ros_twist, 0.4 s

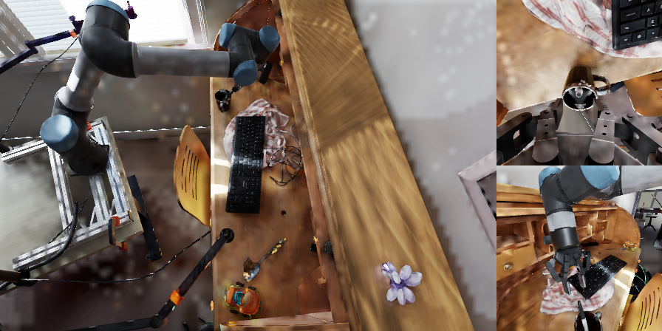R 642 239 169, -41 17 -90, -37 -93 0, 38. Camera 624 -592 1030, 4 46 -89, 100 -8 0

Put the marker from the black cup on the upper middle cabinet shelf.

twist: {linear: {x: -0.002, y: 0.001, z: 0.000}, angular: {x: 0.00, y: 0.00, z: 0.00}}
gripper: {position: 0.038}
